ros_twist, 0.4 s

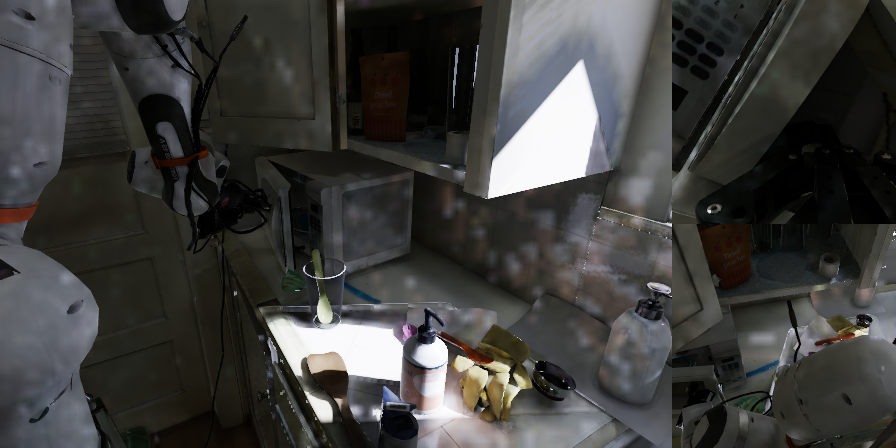R 562 386 185, 88 -6 -47, -19 87 -46, 0. Camera 38 -394 511, 65 66 -38, 71 -71 -3

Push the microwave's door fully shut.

twist: {linear: {x: 0.061, y: -0.029, z: 0.000}, angular: {x: 0.00, y: 0.00, z: 0.00}}
gripper: {position: 0.000}
